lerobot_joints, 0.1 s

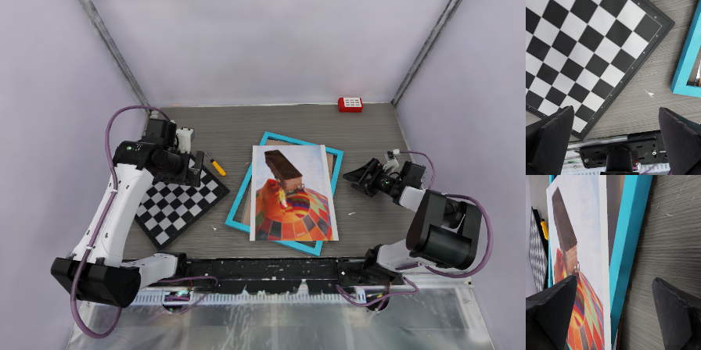R joints -24 85 30 7 -54 22, 309 -283 67, 69 57 -44, -3 -58 -81, 72. L joints -9 71 74 -68 0 1, 243 267 202, 42 -7 -91, -17 -99 0, 79. Camera -116 16 856, 50 2 -87, 0 -100 -2
{"right_j1.pos": -24.4, "right_j2.pos": 85.4, "right_j3.pos": 30.3, "right_j4.pos": 7.2, "right_j5.pos": -53.8, "right_j6.pos": 22.4, "right_grip.pos": 80, "left_j1.pos": -9.0, "left_j2.pos": 70.8, "left_j3.pos": 74.1, "left_j4.pos": -68.2, "left_j5.pos": -0.1, "left_j6.pos": 0.6, "left_grip.pos": 89}

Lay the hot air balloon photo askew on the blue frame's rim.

{"right_j1.pos": -28.4, "right_j2.pos": 74.9, "right_j3.pos": 43.0, "right_j4.pos": -26.5, "right_j5.pos": -48.6, "right_j6.pos": 6.9, "right_grip.pos": 89, "left_j1.pos": -9.0, "left_j2.pos": 70.7, "left_j3.pos": 74.1, "left_j4.pos": -68.2, "left_j5.pos": -0.1, "left_j6.pos": 0.6, "left_grip.pos": 90}
